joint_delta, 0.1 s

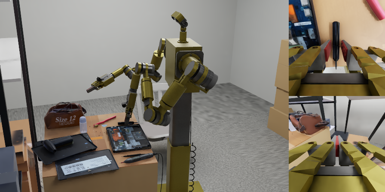R joints -81 59 -136 118 -8 -35 -142, 618 -217 95, 80 51 -31, 54 -84 0, 0. L joints -122 -94 156 -122 -23 132 -79, 381 187 23, 21 -1 -98, -3 -100 0, 25. Torso joints 391. Base. Head 0 43. Camera 510 2003 852, -12 -93 -34, -99 13 0

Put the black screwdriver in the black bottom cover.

L501500500500501500499486 B500500500 E500500
